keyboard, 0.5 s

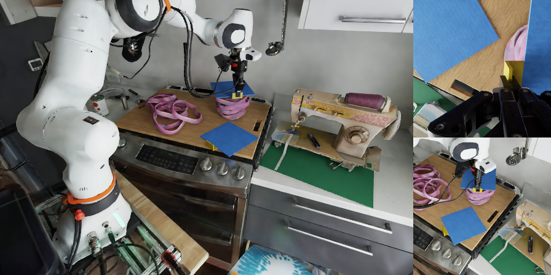R 140 428 939, 1 100 0, -14 0 99, 5. Camera 646, -1 59 81, 100 2 0

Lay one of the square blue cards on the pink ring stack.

> d4 f29 w3 x5
